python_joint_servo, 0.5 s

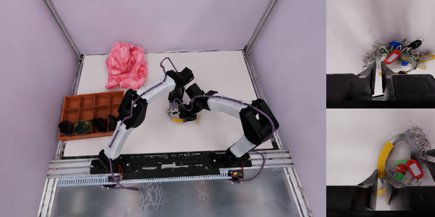R joints 33 93 53 -32 -31 -57, 227 -81 39, -6 57 -82, 100 10 0, 17. L joints -47 133 116 -62 -3 -29, 316 -43 52, 17 -11 -98, -30 -95 5, 12. Camera -177 47 947, 47 -2 -89, -5 -100 0
right.servo_j([0.582, 1.617, 0.917, -0.560, -0.533, -0.996])
right.gripper.move(0.017)
left.servo_j([-0.814, 2.319, 2.030, -1.086, -0.053, -0.506])
left.gripper.move(0.012)

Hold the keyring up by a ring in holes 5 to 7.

right.gripper.move(0.000)
left.servo_j([-0.818, 2.326, 2.014, -1.066, -0.052, -0.512])
left.gripper.move(0.011)
